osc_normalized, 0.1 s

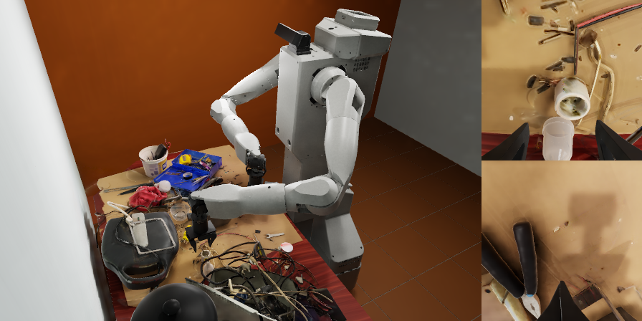R 325 124 72, 3 1 -100, 49 87 2, 0. L 618 318 77, 1 7 -100, -99 -10 -2, 57. Camera 802 1265 1134, -28 -78 -56, -94 34 0

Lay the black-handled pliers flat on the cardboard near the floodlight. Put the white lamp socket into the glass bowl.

[0.001, -0.005, 0.000, 0.000, 0.000, 0.000, 1.00, 0.007, 0.000, 0.007, 0.001, -0.003, 0.005, -0.28]
